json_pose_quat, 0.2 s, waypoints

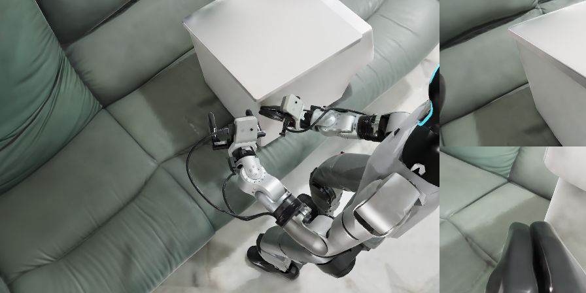R 364 -33 714, 92 32 -23, 35 -93 13, 0. L 379 91 858, 81 -57 -17, -59 -78 -20, 77. Camera 47 502 1900, 26 -30 -92, -77 -64 -1
{"right": {"position": [0.364, -0.033, 0.714], "rotation": [0.060, -0.763, -0.183, -0.617], "gripper": 0.000}, "left": {"position": [0.379, 0.091, 0.858], "rotation": [0.130, 0.701, -0.305, 0.632], "gripper": 0.077}}

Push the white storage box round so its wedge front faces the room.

{"right": {"position": [0.391, -0.031, 0.724], "rotation": [0.065, -0.771, -0.174, -0.609]}, "left": {"rotation": [0.133, 0.703, -0.304, 0.629], "gripper": 0.078}}
